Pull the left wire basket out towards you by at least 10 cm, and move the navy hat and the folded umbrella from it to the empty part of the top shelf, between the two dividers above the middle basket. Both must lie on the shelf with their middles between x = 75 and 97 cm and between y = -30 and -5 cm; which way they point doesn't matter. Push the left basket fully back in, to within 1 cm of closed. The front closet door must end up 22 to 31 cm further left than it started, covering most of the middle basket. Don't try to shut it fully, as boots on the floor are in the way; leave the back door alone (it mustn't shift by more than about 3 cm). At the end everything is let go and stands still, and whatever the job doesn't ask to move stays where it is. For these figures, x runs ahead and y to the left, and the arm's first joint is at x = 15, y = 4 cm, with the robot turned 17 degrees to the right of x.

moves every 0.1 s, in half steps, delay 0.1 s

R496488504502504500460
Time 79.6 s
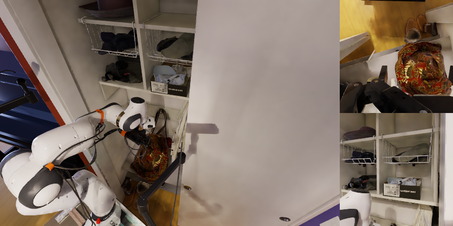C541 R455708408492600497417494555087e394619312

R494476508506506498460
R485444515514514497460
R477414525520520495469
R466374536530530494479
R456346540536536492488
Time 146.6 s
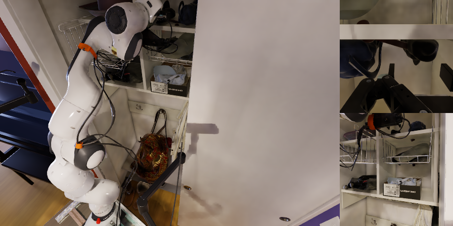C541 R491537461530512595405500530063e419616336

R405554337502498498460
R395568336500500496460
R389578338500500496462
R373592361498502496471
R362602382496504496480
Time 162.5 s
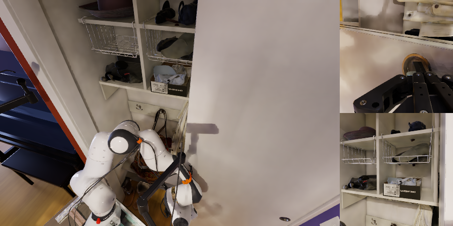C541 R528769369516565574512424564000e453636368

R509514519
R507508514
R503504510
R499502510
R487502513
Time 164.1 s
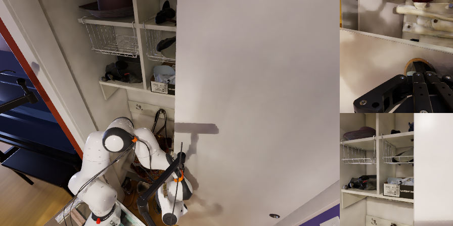C541 R513772376514564576509423563000e447632368

R371496547506484504500
R373496545506484504500
R375496545506484504500
R375496545506484504500
R375496545506484504500
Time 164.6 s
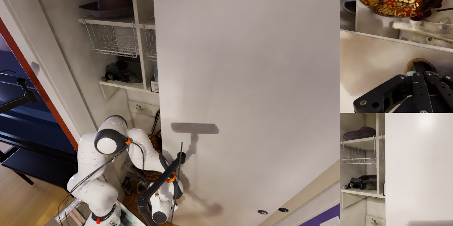C541 R498772380510562578506421561000e441627363

R375496545506484504500
R375494545508484502500
R377494543508484502500
R388494542506486504500
R396494538504490504500
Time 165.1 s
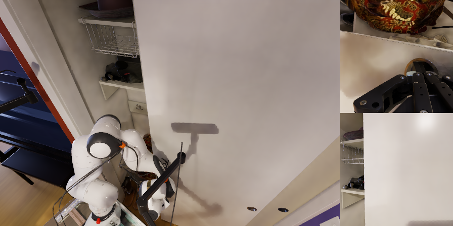C541 R484772385506560580502420560000e437623358

R408494535504492502500
R418494532504494502500
R432492528504496502500
R443492525
R453492521
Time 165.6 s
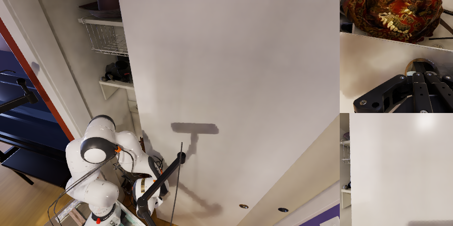C541 R473772388504559581502419559000e434621352

R463492518
R467492518
R469494516
R469494516
R469494516
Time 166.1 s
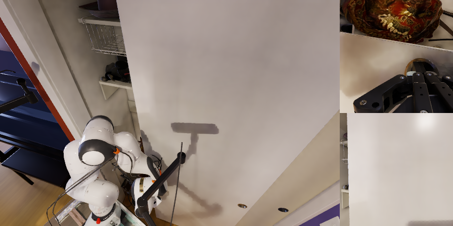C541 R472772388504559581502419559000e433620350

R469494516502494502500
R473494517502494502500
R477494515
R483494513
R489494511
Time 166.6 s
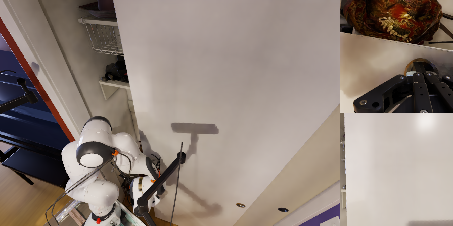C541 R469772389503559580501420559000e432619348

R495494510
R500494508
R502494506
R502494506
R502494506
R502494506
R502494506
R502494506
R502494506
R502494506
R502494506
R502492500
R502488494502494500500
R503480478500490500500
